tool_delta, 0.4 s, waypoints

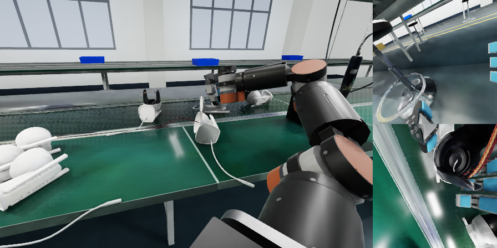R 180 273 896, 20 96 -20, -65 -2 -76, 66, tips -100 -51 144, -125 -148 145, -89 -152 141, -52 -152 133. L -583 785 -151, -87 38 30, 36 7 93, 144, tips -105 36 147, -157 204 127, -127 221 126, -95 235 127. Base. Head -51 25. Camera 335, 0 41 91, 100 -1 0

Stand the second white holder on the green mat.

R505500485500500500497t500500500i500501500r500500500 L500500500500500500499i500501499m500500500 B500500500 E500500
